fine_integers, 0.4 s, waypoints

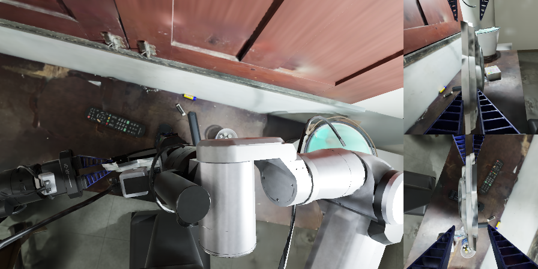R 311 11 347, 11 33 -94, 96 19 18, 57. L 301 154 243, 21 -97 -9, -97 -19 -18, 21. Camera 303 2 871, 13 -15 -98, -2 -99 15
31132,1092,34719,-18567,-23308,-4932,5665,30094,15448,24313,13592,-13093,14360,2104

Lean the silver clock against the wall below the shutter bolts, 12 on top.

31487,2607,30208,-18537,-23324,-4934,5634,30104,15403,24180,13604,-13078,14347,0
